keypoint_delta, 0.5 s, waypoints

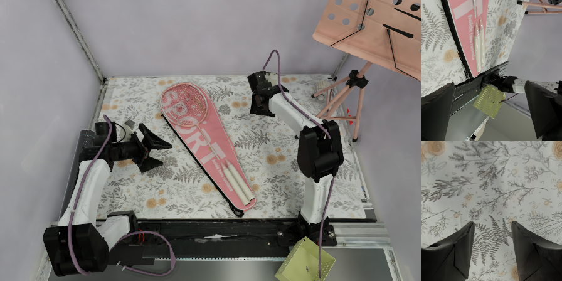R 191 845 630, 20 79 57, 97 -8 -24, 44. L -182 768 405, 72 54 44, 44 -84 31, 86. Camera 955, -2 86 51, 100 3 0

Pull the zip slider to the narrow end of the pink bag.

R531533536582434548566445494 L500500500502496501498504499
